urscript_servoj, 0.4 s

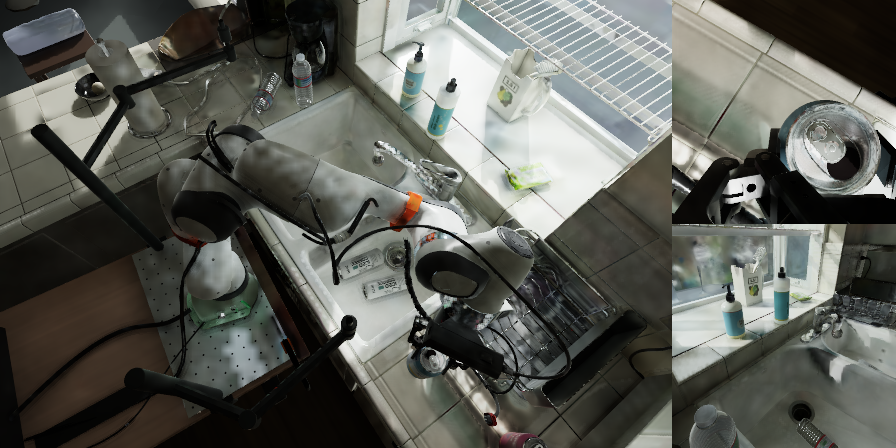R joints -18 7 -29 -103 -23 102 -75, 313 -483 177, -41 -24 -88, -55 83 3, 64. Camera 86 -480 1013, 23 41 -88, 87 -50 0
servoj([-0.3173, 0.1222, -0.5117, -1.7931, -0.4054, 1.7755, -1.3123])
rq_move(70)

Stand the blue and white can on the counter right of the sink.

servoj([-0.4106, 0.3386, -0.5301, -1.5931, -0.3317, 1.8304, -1.4185])
